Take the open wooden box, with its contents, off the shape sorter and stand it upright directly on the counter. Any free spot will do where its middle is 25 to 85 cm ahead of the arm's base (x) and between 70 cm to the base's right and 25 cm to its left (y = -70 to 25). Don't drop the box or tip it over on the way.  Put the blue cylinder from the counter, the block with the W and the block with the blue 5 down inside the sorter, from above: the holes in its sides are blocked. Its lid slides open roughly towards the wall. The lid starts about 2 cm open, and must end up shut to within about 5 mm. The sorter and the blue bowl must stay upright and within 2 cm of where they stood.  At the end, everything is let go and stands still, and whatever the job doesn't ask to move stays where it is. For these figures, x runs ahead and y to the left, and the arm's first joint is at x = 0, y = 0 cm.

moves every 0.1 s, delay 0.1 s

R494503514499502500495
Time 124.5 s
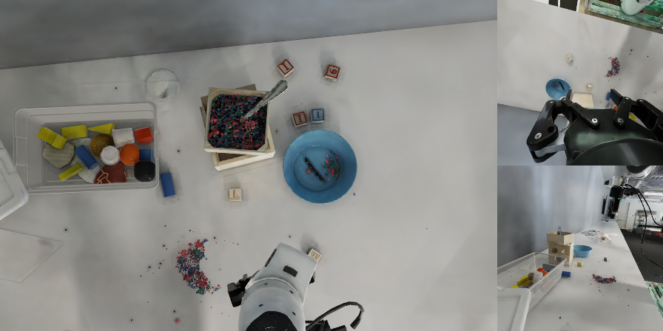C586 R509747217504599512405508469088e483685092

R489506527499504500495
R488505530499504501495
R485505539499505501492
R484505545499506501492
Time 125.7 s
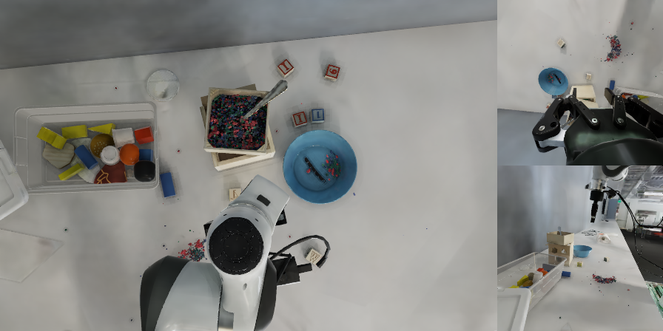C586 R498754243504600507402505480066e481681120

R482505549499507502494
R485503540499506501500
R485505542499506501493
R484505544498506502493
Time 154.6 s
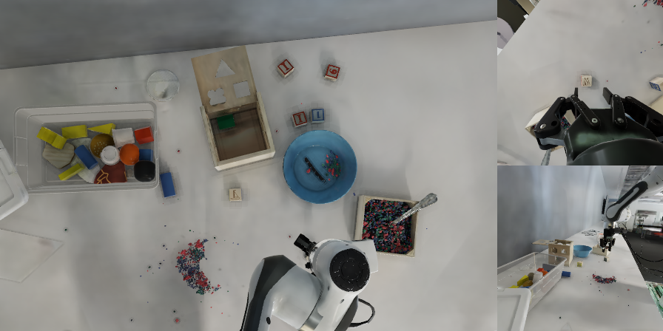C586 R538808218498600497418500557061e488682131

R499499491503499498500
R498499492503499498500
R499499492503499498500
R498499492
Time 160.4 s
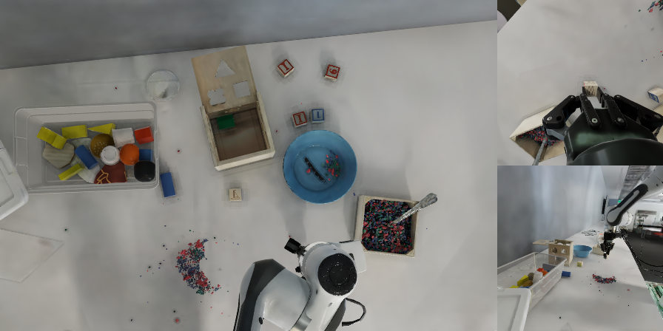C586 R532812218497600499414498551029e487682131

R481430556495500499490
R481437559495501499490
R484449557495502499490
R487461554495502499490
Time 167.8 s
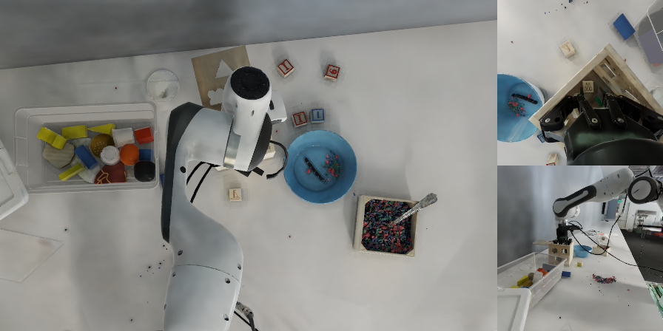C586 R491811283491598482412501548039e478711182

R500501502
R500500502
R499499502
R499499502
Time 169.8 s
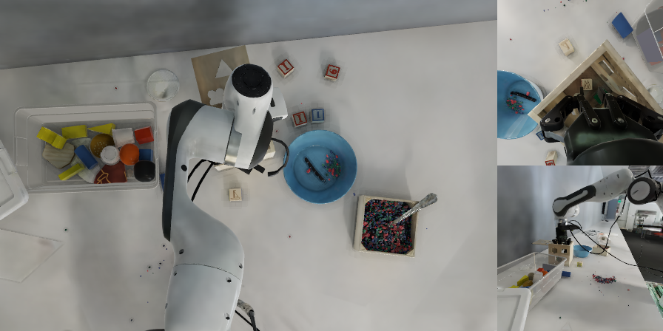C586 R491807285490598482412499547039e479712182

R508431509500497499500
R509425509501494498500
R508435495503490497505
R507446481503488496505
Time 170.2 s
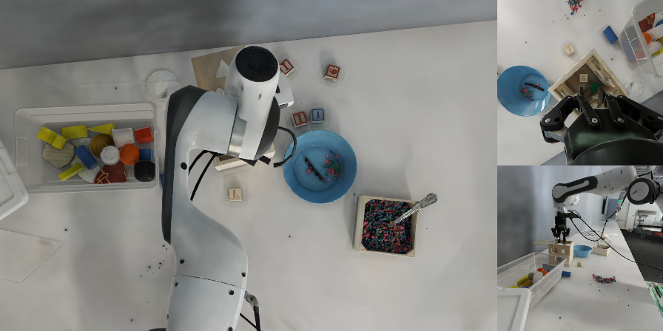C586 R492787289489598485410497543040e480710181

R504467463503488495508
R500482449502489496500
R496494439502489496500
R496500448502492497500
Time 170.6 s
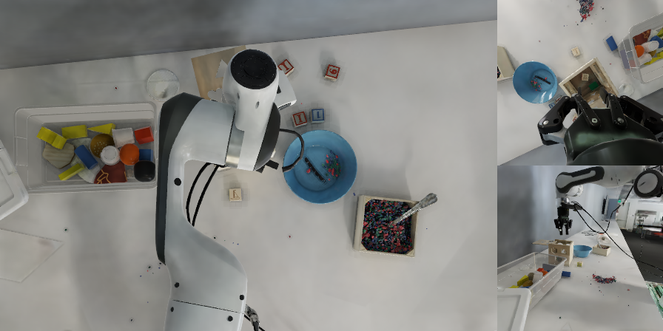C586 R493778284493599487406498534048e480704175

R496507445503491497500
R496512443504490497500
R496516438505489496500
R496512448504491497500
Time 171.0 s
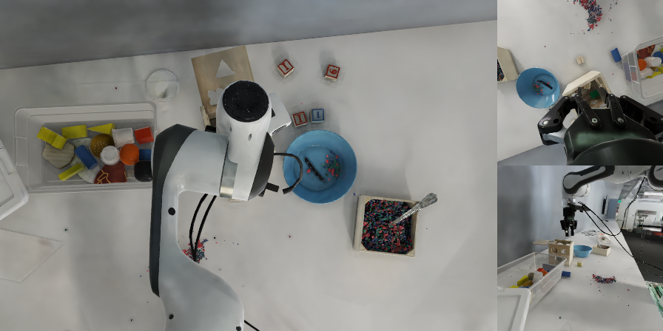C586 R492780272495599489403498525048e479694163

R495518451505490497507
R496526454505489497507
R497534454506487497506
R497527462505490498500
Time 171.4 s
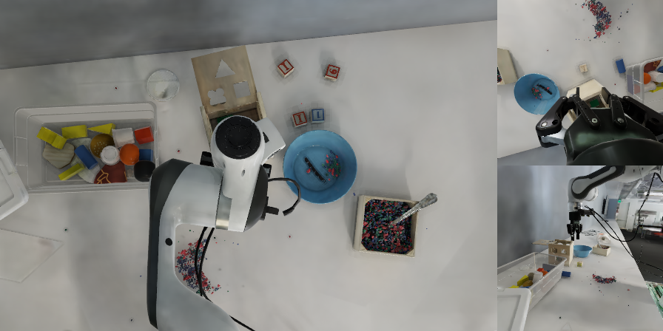C586 R491785263497600491402499518055e479689154

R498530468505490498500
R498530474505490498500
R499532478505491498500
R499530480505491497500
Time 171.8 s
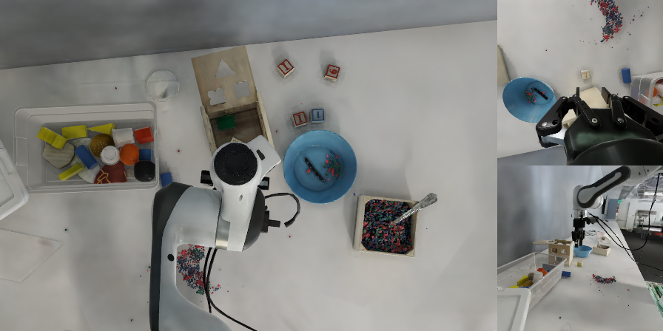C586 R491796257497600495400498508055e479687149

R499521482504493497500
R499516485503494498506
R499513488503495498506
R499511490503495498500
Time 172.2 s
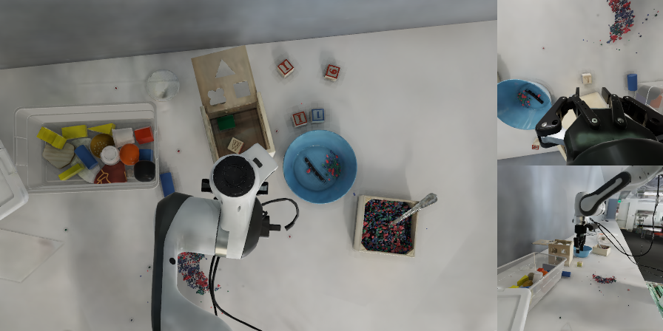C586 R491803255498600497400498503061e479687149

R499511490503496498500
R499511491503496498500
R499511491503496498500
R499512492502496498500
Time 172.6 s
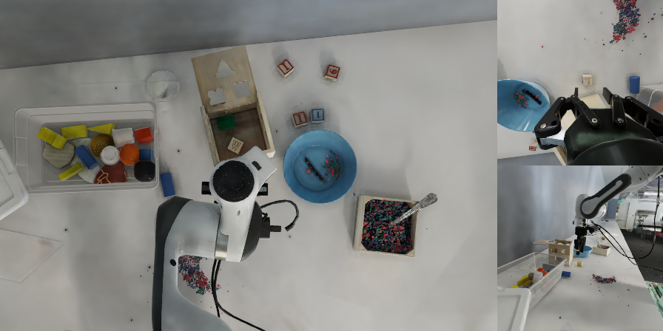C586 R491806254499600498400499501061e479687149

R499511492502496499500
R499509493502497499500
R499506494502498499500
R499504494
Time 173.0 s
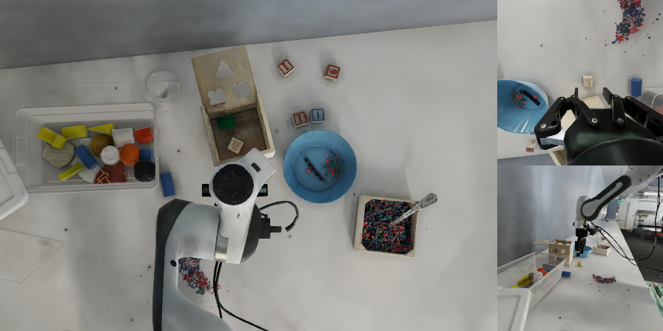C586 R491807254499600499400499499061e479687150

R499503494
R499503494
R499503494
R499500494
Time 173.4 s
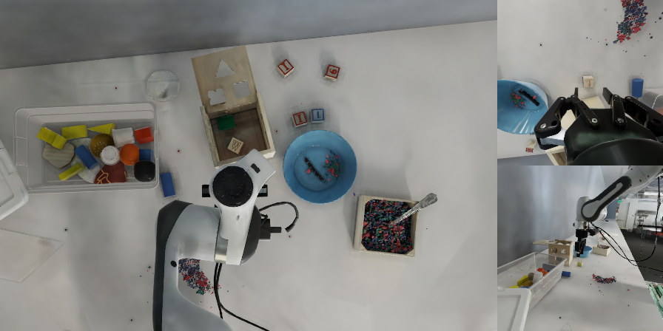C586 R491809254499600499400499499061e479687150

R500498495
R501496496
R502495498
R502496499
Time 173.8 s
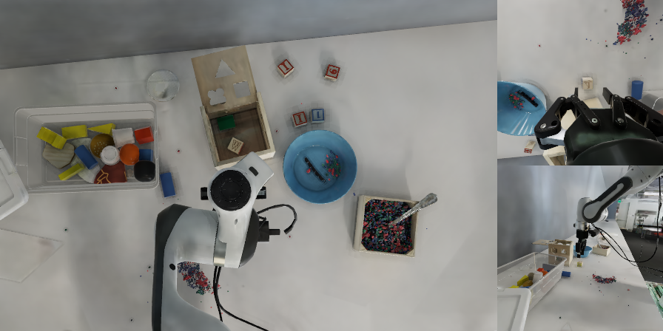C586 R490809253499600500400499498061e479686149

R502499499
R501501499
hold
hold
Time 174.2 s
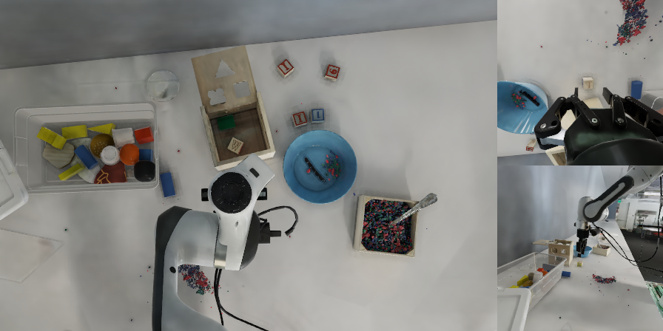C586 R491808252499600500400499498061e479686148

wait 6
R500511502499499500500
R500519502499498500500
R500525502
R499523503500497500500
R499522503
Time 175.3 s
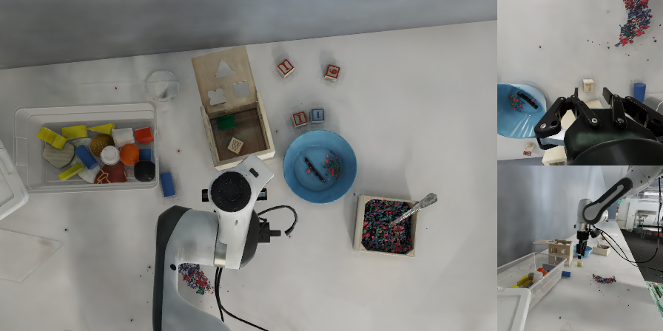C586 R491813252500600499400500497061e478687150

R498518503
R498515503
R498511503
R498510503
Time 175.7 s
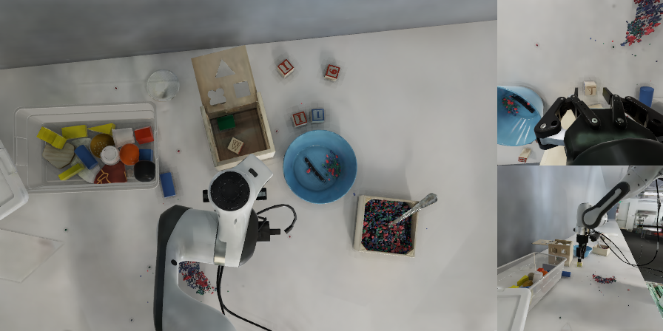C586 R491817252501600499400501496061e478688152

R498511503
R497511503
R497511503
R497510503
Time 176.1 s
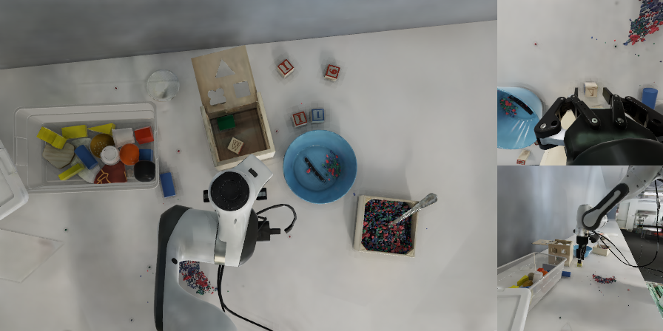C586 R491819252501600499400501496061e478688153

R497508503
R496507503
R496506503501499502460
R496505503501499502460
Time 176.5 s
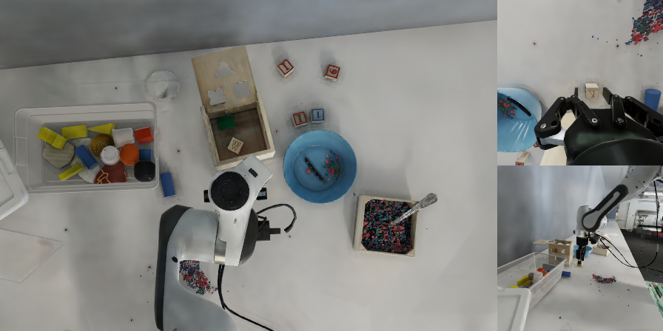C586 R492820252502600499400501495058e478689154

R496504503501499502460
R496504503501500502460
R496504503501500502463
R496504502501500502472
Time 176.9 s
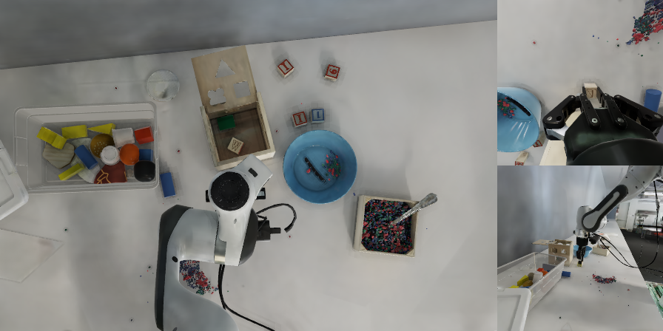C586 R491820252501600499400501495029e478689155

R497504501500500501472
R498504501500500501472
R498504500
R499504500
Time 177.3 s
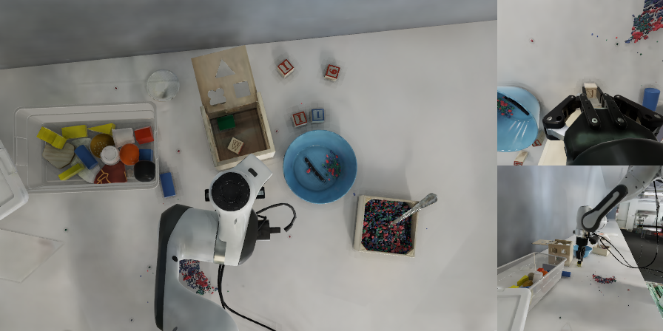C586 R491820253500600500400500495029e478689155

R499504499
R500504499
R500504499
R500504499
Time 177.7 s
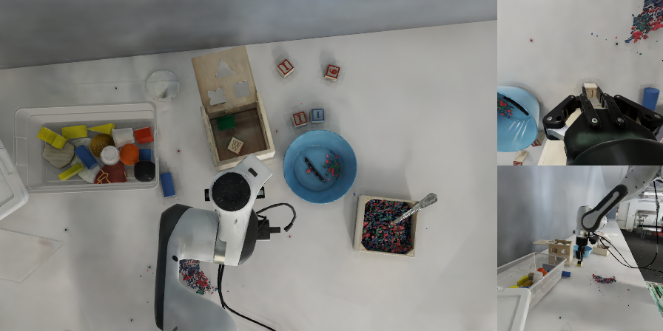C586 R491820253500600500400500495029e478689154

R500504499
R500504499
R500504499
R500504499
R500504499
R500504499
R500504499
R500504499
R500504499
R500504499
R500504499
R500486499
R500469499
R500445499
R500422499500502500490
R502429497
R504421496502507499490
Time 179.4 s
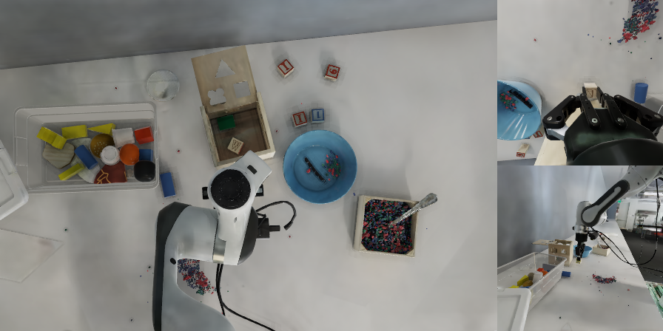C586 R489811254498600501400498495029e478687151

R506419495502512498490
R507417508504517497490
R508415520505521496490
R508433531505520496490
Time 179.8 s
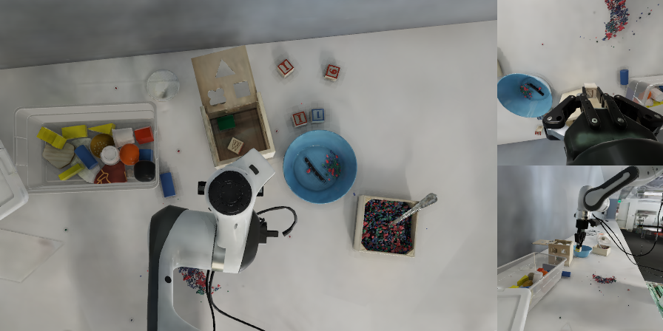C586 R489789258498600507400497508029e479684142

R507452537504518496490
R508468541502516496490
R508481533500512496490
R509491537500512495490
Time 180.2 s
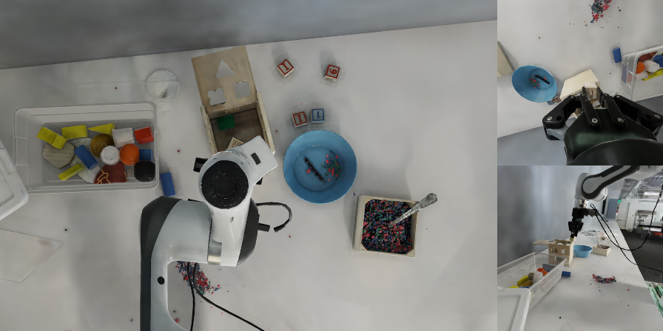C586 R489778268499599514402496521029e479684143

R509498540500513495490
R509500545501514495490
R511510543502514495490
R512519540504515494490
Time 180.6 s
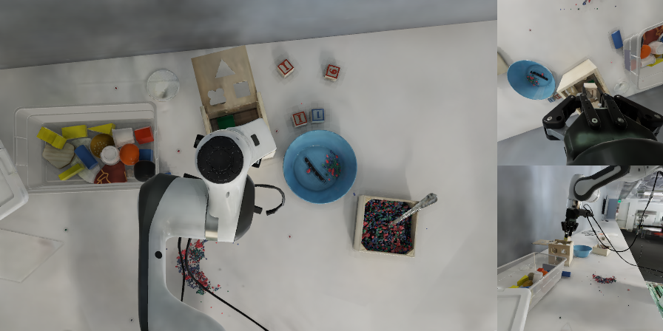C586 R489781279502599515406497533029e478688153

R512518531503513494490
R512520522502510494490
R512516516502508495490
R512513512502507495490
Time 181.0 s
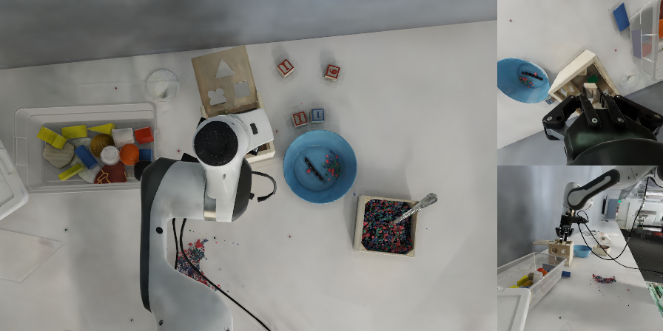C586 R489791286504598517409497541029e477692160

R512507509502506495490
R512504507501504495490
R511501506501503496490
R511499505501502496490
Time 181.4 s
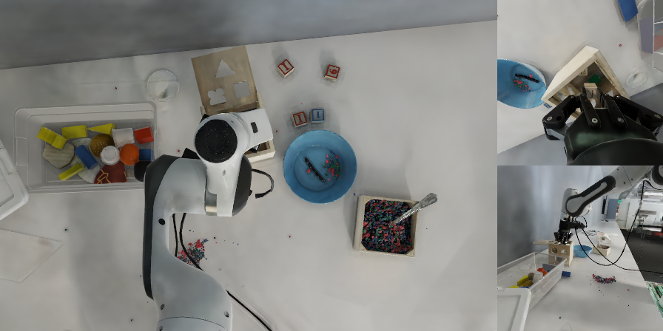C586 R490798288506598518410497544029e476695164

R510498505501502496490
R510497504501502496490
R510497504501502496490
R510497503501502497490
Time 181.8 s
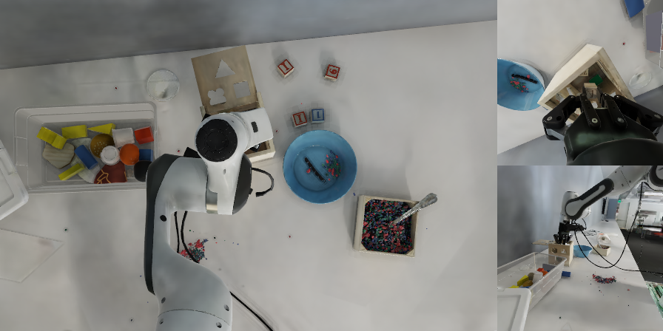C586 R491801289506598518410498545029e476696166

R510496503501502497490
R509493502500502497490
R509491501500502497490
R508489502501502497490
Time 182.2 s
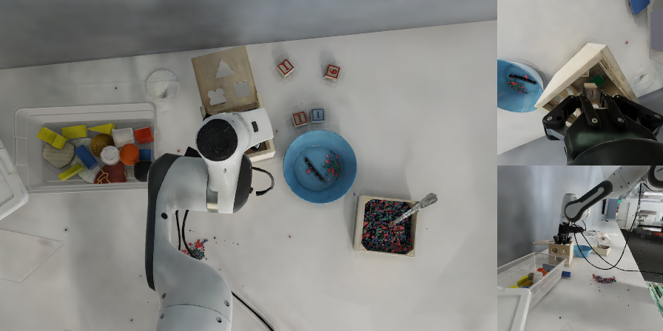C586 R491804289507598518410498545029e476697167

R508487502501502497490
R508487502501502497490
R508488501500502497490
R507488501500502497490
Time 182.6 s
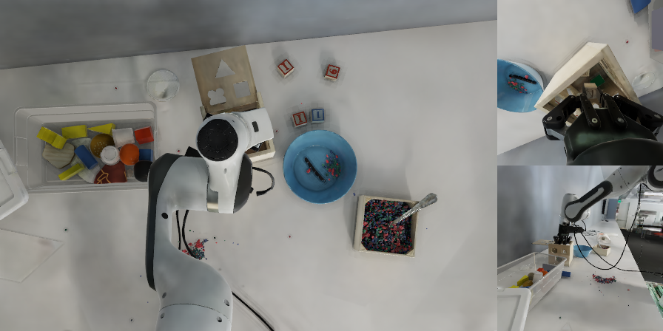C586 R492803290507598518411498545029e476697167

R504489500
R501492498
R500495496
R500498495
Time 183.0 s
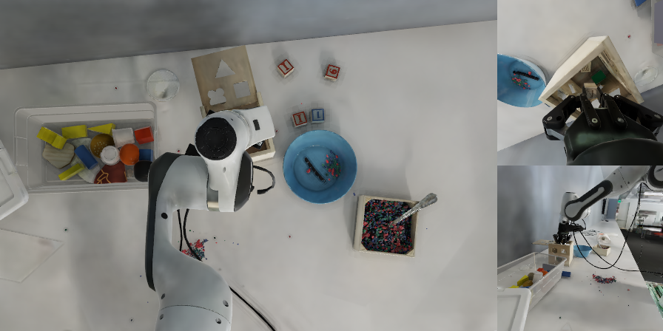C586 R493801291510598519411500546029e476697167

R500499496
R500500497
hold
hold
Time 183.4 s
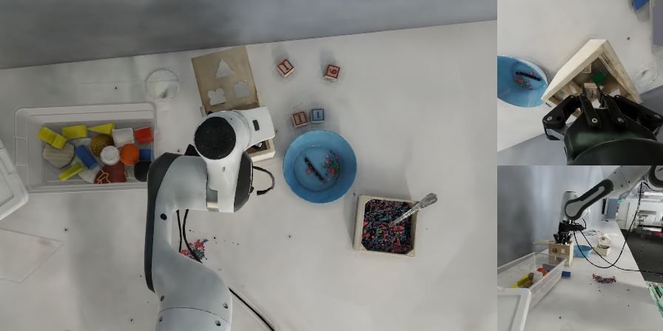C586 R493800290510598518411500547029e476696166

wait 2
R501509501
R502516502
R503521503
R503521503
R503521505
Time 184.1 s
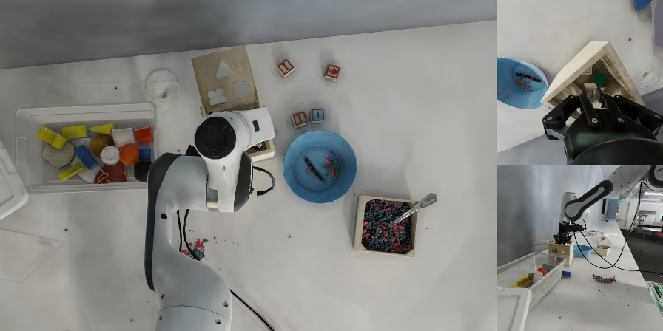C586 R493802289510598517411501547029e476697167

R503519507
R503518508
R504517509503500501490
R504516509503500501490
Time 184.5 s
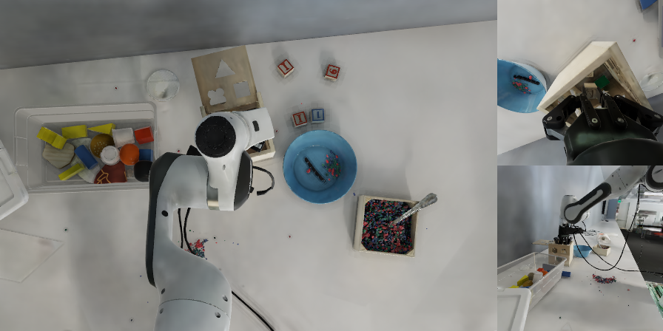C586 R494806289510598516411502546029e475698169

R504516508503500501490
R503516508503500501490
R502514508503500501514
R502511507503500501510
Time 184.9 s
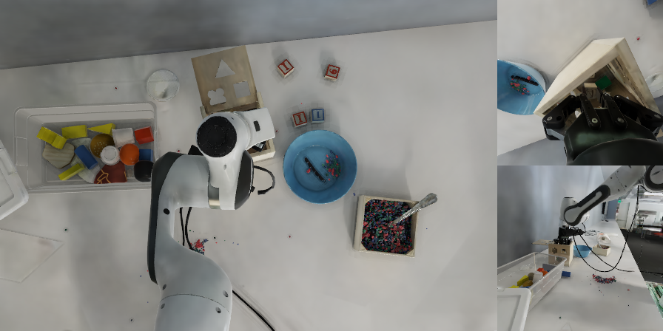C586 R494808290511598516412502547029e475699170

R502509507503500501510
R501508507503500501500
R501508506503500502500
R501508506503500502500
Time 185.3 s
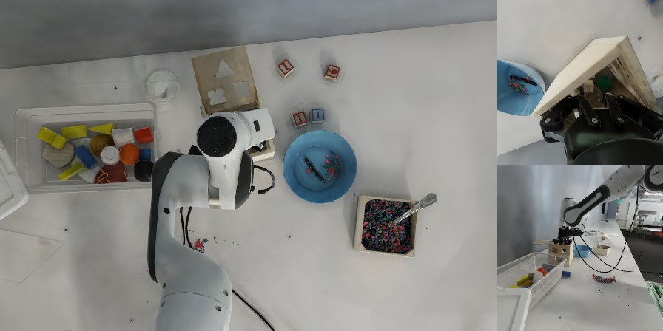C586 R494809290511598517411502546039e476699170

R501507505
R500506503
R498503502
R497500501
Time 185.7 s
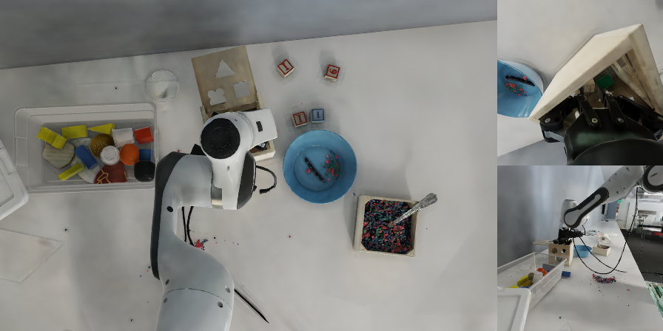C586 R495811291510598518412500547039e476700171

R498499500
R499498500
hold
R500498499
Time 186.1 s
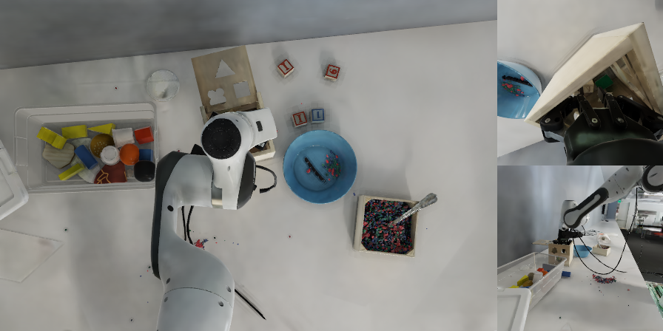C586 R495812292509598519411500547039e476700171

R500498499
R500498499
R500498499
R500498499
R500498499
R499498499
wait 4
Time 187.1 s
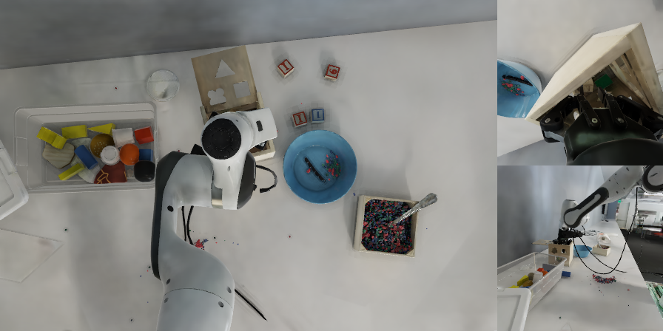C586 R495811292509598519411499546039e476700171

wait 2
R499490497
R498480495
R496459490
R494442486
R492429482500496498500
R491423480501491497500
